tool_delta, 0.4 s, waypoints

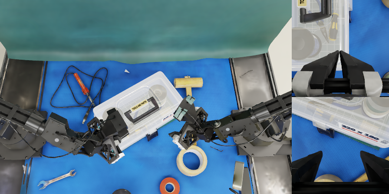R 127 889 276, -51 81 30, 56 5 82, 64. L -75 860 227, 47 83 31, 53 2 -85, 0. Camera 1018, 2 91 40, 100 -2 0

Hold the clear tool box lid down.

R496451571479509527502 L500498504501499499500
